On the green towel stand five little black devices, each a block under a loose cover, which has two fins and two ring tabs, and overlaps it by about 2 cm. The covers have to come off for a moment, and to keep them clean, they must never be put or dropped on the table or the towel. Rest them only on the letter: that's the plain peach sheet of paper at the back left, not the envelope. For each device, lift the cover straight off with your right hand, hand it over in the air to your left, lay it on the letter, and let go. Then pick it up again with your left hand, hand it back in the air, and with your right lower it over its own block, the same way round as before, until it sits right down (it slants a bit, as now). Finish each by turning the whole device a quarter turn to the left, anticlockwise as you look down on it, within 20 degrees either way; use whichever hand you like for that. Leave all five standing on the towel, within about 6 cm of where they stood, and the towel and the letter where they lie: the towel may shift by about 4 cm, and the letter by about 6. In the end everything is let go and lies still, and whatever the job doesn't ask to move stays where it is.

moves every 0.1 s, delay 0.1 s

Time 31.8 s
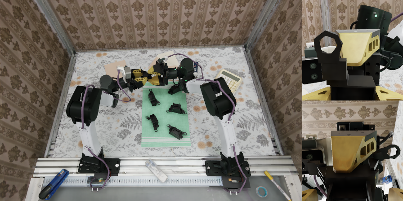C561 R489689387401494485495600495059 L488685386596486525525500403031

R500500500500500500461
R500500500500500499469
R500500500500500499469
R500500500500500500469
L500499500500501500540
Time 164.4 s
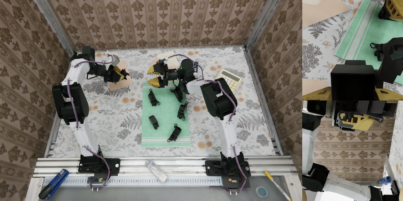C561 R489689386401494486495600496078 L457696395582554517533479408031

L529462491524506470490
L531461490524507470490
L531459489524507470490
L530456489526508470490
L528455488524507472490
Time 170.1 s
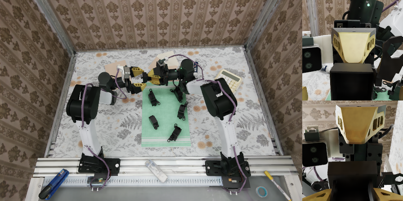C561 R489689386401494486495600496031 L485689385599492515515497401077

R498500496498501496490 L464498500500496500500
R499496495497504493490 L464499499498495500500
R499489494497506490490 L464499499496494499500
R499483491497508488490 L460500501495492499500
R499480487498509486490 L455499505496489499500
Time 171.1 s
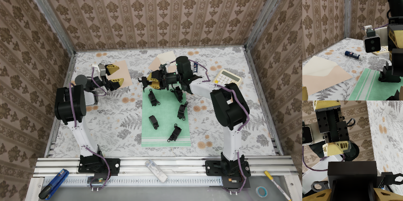C561 R489693381402520501520596479031 L455688393593493536536494407077

R505495470491512477490 L486499500500496500500
R507496471491513477490 L494499498
R509499472490513476490 L497499497
R510500472489513476490 L497498497
R510499472489514476490 L497498498
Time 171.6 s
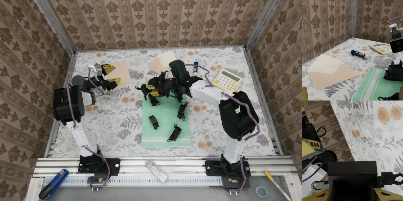C561 R489696370413548510541583462031 L451688394592493539539494408077

R510492474489515477490 L497498498
R509485475491515478490 L497498498
R510481476491516479490 L498498498
R511482475491516479490 L499498497
R513484474490516478490 L500498498
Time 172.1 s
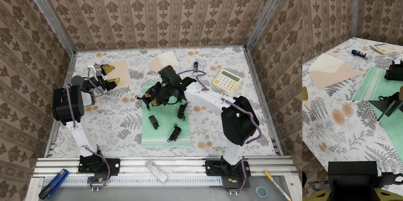C561 R489701360433573512557561445031 L450689394591493540539493408077

R514486474490516478490 L500497498
R515490473489517477490 L500496499
R517497472487517476490 L500496499
R517504476487515477490 L500497500
R518506479489514479490
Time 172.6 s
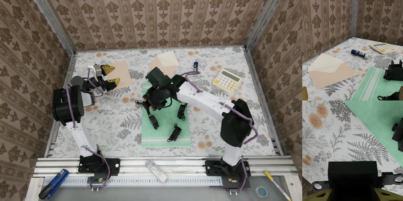C561 R489698351454588512559540430031 L450688394591493540539493408077

R518504482490512481490
R517501484491511483490
R514499485492510484490
R514501484492509484490
R514502484492508484490
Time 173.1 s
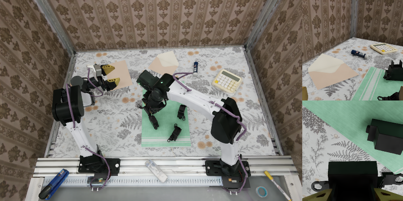C561 R490701347472596508556523420031 L450688394591493540539494408077

R515503484492508484490
R515507485491508482490
R515510485491508482490
R515509485491506483490
R517507486492505485490
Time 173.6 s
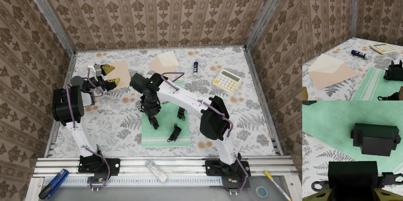C561 R490706345487599501552508415031 L450688393591493540539494408077

R516503488494504488490
R515501489495503490490
R513500489496502491490
R512500490496502491490
R511501491496501492490
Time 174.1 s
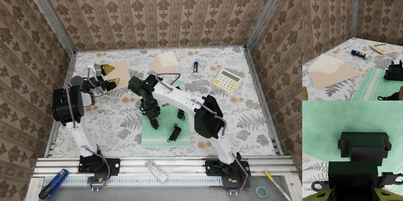C561 R491710344495600496550499413031 L450688393591493540539494408077

R511499491496501492490
R512497491497501493490
R511495491497501493490
R512493491497501494490
R512493491497501494490
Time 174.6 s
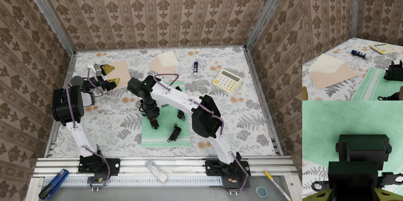C561 R491712344497600495549497413031 L450688394591493540540494408077

R512493491497501494490
R512493491498501494490
R511494492498500494490
R510496493498500495490
R508497494498500496490
R506499497498500497490
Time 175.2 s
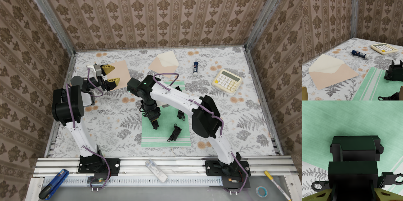C561 R493711342500600494549495413031 L450688394591493540540494408077

R503500498
hold
hold
hold
hold
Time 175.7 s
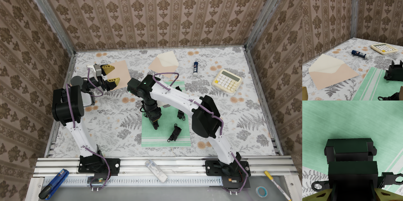C561 R494710341503600493549492413031 L450688394591493540540494408077

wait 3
R500503500500500500490
R500507500499500498490
R501510500498500497490
R501513500498500497490
R501512499498500497490
R501509499498500498490
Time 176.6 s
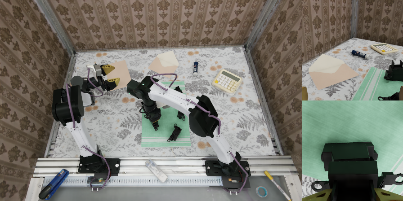C561 R494714341505599491548489413031 L450688394591493540540494408077

R501507500
R501509499498500498490
R501512499498500497490
R501511499498500497490
R501508499
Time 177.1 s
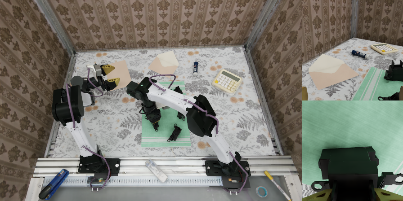C561 R495717341508599489548486413031 L450688394591493540540494408077

R501506499499500499490
R501503499
R501503499
R501503499
R501503499
R501503499
R501503499
R501503499
R501503499
R501503499
R500503499
R500502500
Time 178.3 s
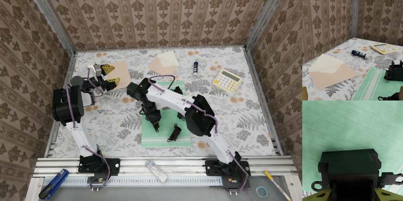C561 R495719341510599488548485414031 L450688394591493540540494408077

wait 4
R500500500499496500490
R500497500499492500490
R500497499499484500490
R500497499499478500490
R500497499500473500490
R500497499500470500490
R501497500500469500490
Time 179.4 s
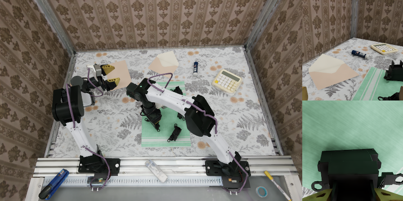C561 R495719341511599489563485424031 L450688394591493540540494408077

R501497501500469500490
R502497501500469500490
R502497501500468501490
R501497500500468501490
R501497499500468501490
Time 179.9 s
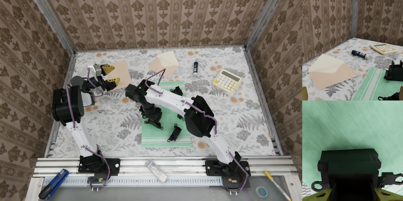C561 R495719341513599492585485450031 L450688394591493540540494408077

R499497499501468502490
R498497499501467502490
R497497500500467503490
R496497501500468503490
R496497501500468504490
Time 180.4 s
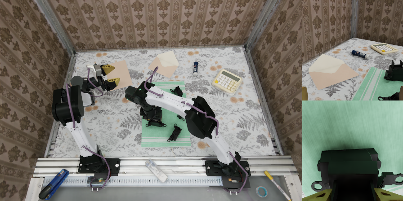C561 R497719341515599496597484483031 L450688394591493540540494408077

R495497501500468504490
R494497500501467504490
R494498501501467504490
R493499501501467504490
R493500501500468504490
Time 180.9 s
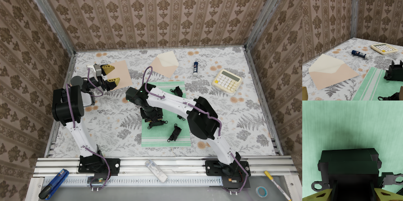C561 R497719341514599500597486518031 L450688394591493540540494408077

R493500501500472504490
R493500501500476504490
R493500501501483504490
R493500501501488504490
R493500501501492503490
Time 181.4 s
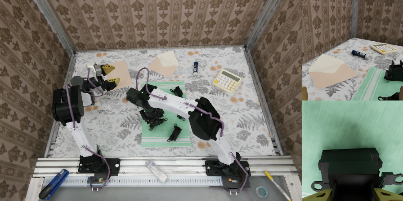C561 R497719341512599502590488542031 L450688394591493540540494408077

R493500501501495503490
R493500501501496503490
R493500501501497503490
R493500501501497503490
R493500501501497503490
R497500501501497503490
R501500502501497503490
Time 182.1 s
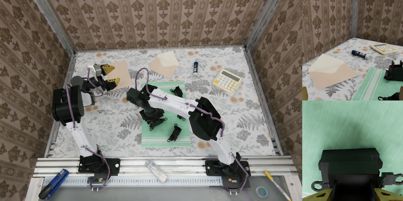C561 R497719341512599502589488545031 L450688394591493540540494408077

R501500502501497503526
R500499502500498502526
R500499502500498502522
R495494504501498503500
R495494504501498503500
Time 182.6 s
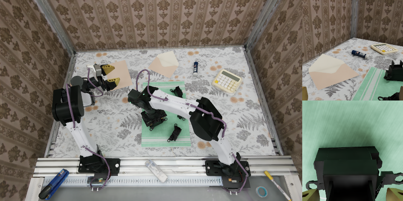C561 R499720340513599502588488546056 L450688394591493540540494408077

R494493504501499504500
R494485505503499506500
R493477505504499508500
R493461505507500512500
R493444504509500515500
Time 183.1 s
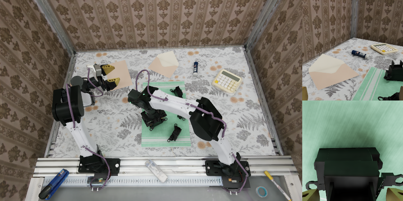C561 R498720340512599503587488547056 L450688394591493540540494408077

R494443504509504515500
R495451504507509513500
R496466506504516510500
R496475508502523509500
R498479512501528509500
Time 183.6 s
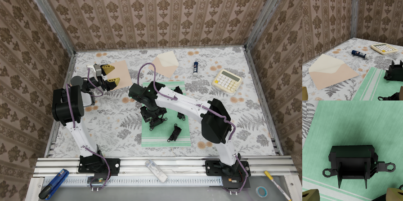C561 R496708342501600509591495541056 L450688394591493540540494408077

R499481516500531509500
R499484519500533508500
R498487521499533508500
R498492521498532507500
R499497521497532506500
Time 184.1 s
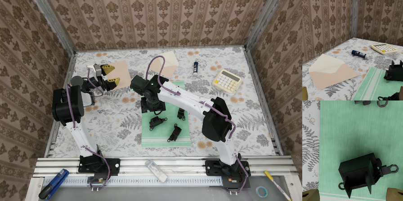C561 R495704348495599512600504509056 L450688394591493540540494408077

R499498521497532506500
R499497521498532506500
R499495521498532506500
R499495521498532506500
R499495522498533506500
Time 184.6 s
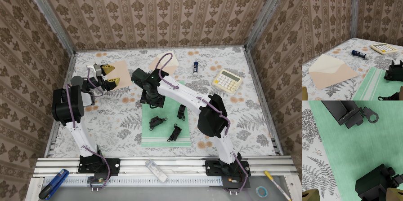C561 R494705357493599513596511473056 L450688394591493540540494408077

R500496521497533506500
R500497521497533506500
R501497521497532506500
R501498520497532506500
R501497519497532506500
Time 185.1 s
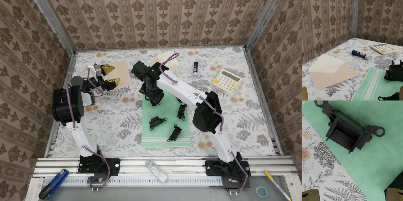C561 R493704366490598516579517441056 L450688394591493540540494408077

R501498517497532506500
R502498515497532506500
R503501512497530504500
R503503511497528503500
R503506508497522502500
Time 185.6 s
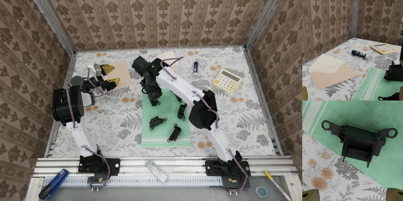C561 R491705372489598517554521418056 L450688394591493540540494408077

R505507506497517500500
R506507505497513499500
R506505505498510499500
R506505504498508498500
R506505502498506498500
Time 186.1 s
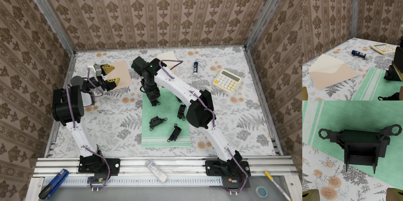C561 R491708374491598516541519411056 L450688394591493540540494408077

R506505502498505498500
R506504502498505498500
R506503502499505498500
R506502502499504498500
R506500502499504499500
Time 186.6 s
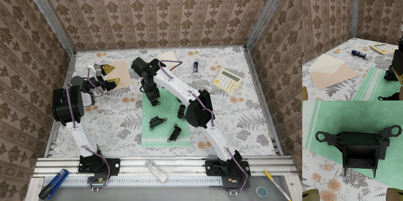C561 R491709374492598515539517410056 L450688394591493540540494408077

R506499502499504499500
R506499502499504499500
R505499502499503499500
R504500501
R502500500
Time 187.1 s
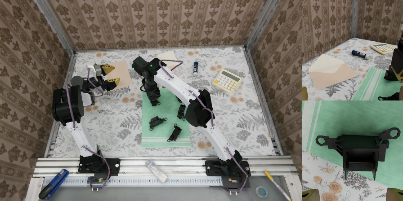C561 R492709374492599515537516408056 L450688394591493540540494408077

hold
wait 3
R501507501500500499500
R502513502499500498500
R502514501
R502519501498500497500
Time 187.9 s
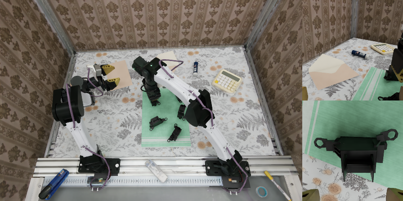C561 R492710374493599514536515408056 L450688394591493540540494408077

R502520502498500497500
R502520503498500497500
R502519503499500497500
R501516503499499497500
R501511502
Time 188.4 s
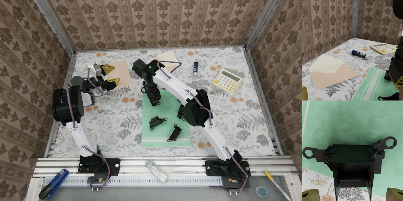C561 R493715374497599511536511408056 L450688394591493540540494408077

R500512502
R500510502
R499508502
R499507502
R498503503
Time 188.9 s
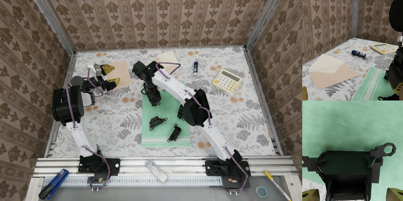C561 R494718374499600509537508407056 L450688394591493540540494408077

R498503503
R498502503
R498502503
R499501502
R499499502
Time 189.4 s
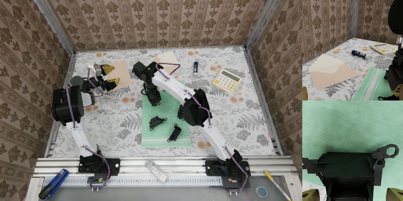C561 R494720374499600509537509407056 L450688394591493540540494408077

R499497502
R498493502
R499493501
R500494500
R500494500
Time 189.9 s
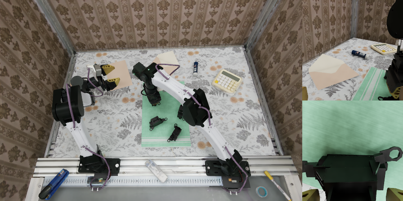C561 R493721374499600509537509408056 L450688394591493540540494408077

R500494500
R500494500
R500494500
R500494500
R500495500
R500496500
R500497500
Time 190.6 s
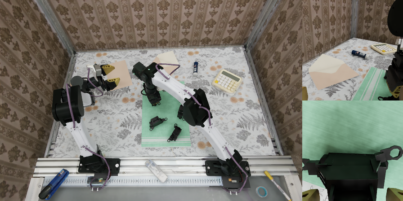C561 R493720375499599510537510408056 L450688394591493540540494408077

hold
hold
hold
R500500499499500500460
R500500499499500500460
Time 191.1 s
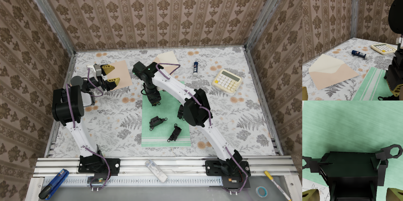C561 R493720375498599510537510408046 L450688394591493540540494408077

R500500499499500500464
R500501499499500500470
R501501499499500499470
R501502499499500499470
R501499499499500500490
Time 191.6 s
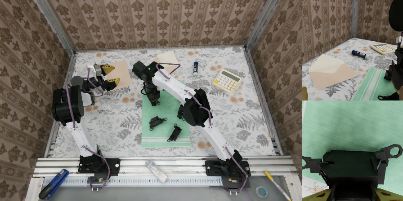C561 R493718375498599511537511408031 L450688394591493540540494408077

R501497499500500500490
R500491499501500501490
R500484500502500503490
R499473500504500505490
R499461500506500507490
R500451500508500508490
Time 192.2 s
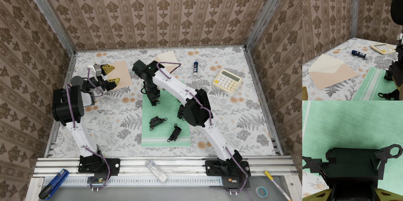C561 R493715375496599513537513408031 L450688394591493540540494408077

R501448499509500509490
R501462498506500506490
R501475499505498506490
R500487500504496506490
R498491501506491511490
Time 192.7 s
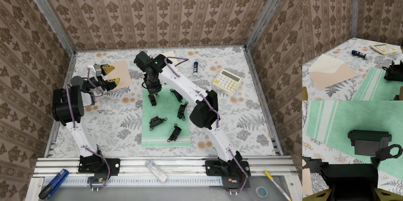C561 R494699374488597521536524410031 L450688394591493540540494408077

R493487505510487517490
R487481509513484522490
R481477514516483526490
R477478517516482527490
R477482517516481526490
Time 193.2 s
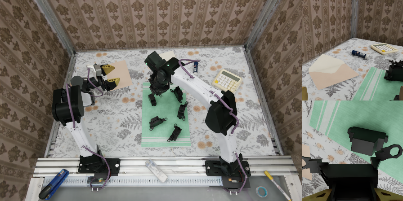C561 R498696373472593524543535417031 L450688394591493540540494408077

R476483517516480527490
R476484516517479527490
R476482515518479527490
R476480515519479528490
R477478514519479528490
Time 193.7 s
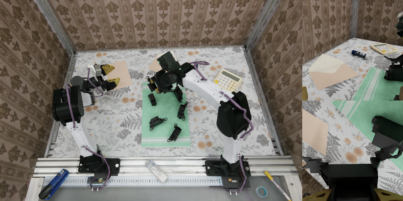C561 R496696377447580526547554430031 L450688394591493540540494408077

R478478513519479528490
R479477513520478528490
R480476510520478528490
R481476509521478528490 L504499498
R482478508520478528490 L509498497500502499500
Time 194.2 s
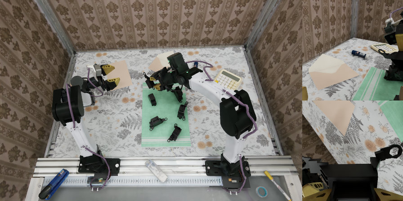C561 R494695382424560523542574447031 L450688394591493540540494408077

R483482506520477528490 L517497495498504498500
R484488506519477527490 L525496492497505498500
R485497505518477525490 L534496489497507497500
R487501502517477524490 L538496487496508497500
R489499500517477524490 L539495486496508497500
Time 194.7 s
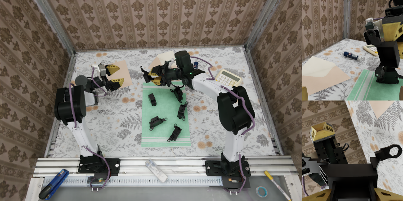C561 R491690387407533515527591467031 L458688392594492534533492406077

R492497497518477524490 L538495485497507497500
R494496495517477524490 L536494486497506497500
R495495493517477524490 L533494486498506497500
R497494491516480521490 L529494489500505498500
R498490490516482518490 L527495490501504498500
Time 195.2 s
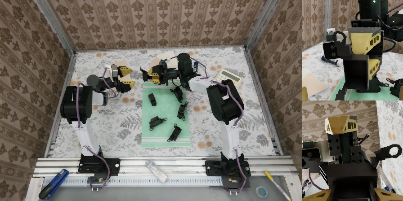C561 R489692389400507498508598483031 L473688387597491523522488403077

R500485489514487514490 L524495494504502499500
R501485490512490510490 L521496497505501499500
R502492490509493506490 L518497500506500499500
R501499493507495504490 L511498502505499499500
R501505495505496502490 L510498504505498499500
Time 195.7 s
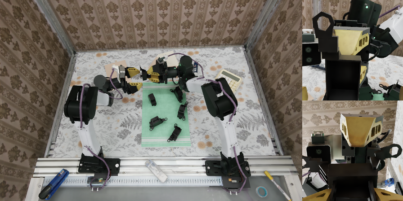C561 R488687388401495487496600492031 L482687385598489518517489402077

R501507496504497502490 L509499505505498499500
R501507497504498501490 L511500505506499499500
R501503498504499501490 L512502505506499500500
R501499498504499502490 L509503505505499500500
R500498499504500502490 L508505505504499500500
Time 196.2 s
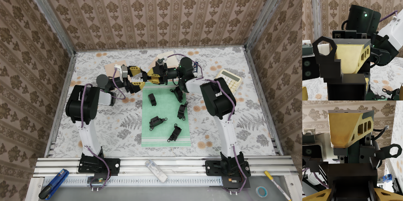C561 R488689387401495484496600493031 L485685385598488518517494402077

L508506505503499500500
L507506505
L506506504
L504505504
L503505504
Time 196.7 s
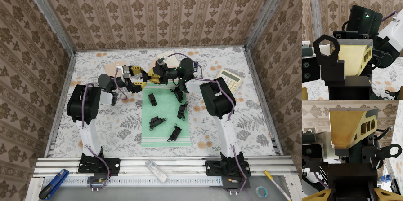C561 R488689386402494483494600496031 L486685385598487518517497402077

L503506504
L503506504
L503505503
L502503501
hold
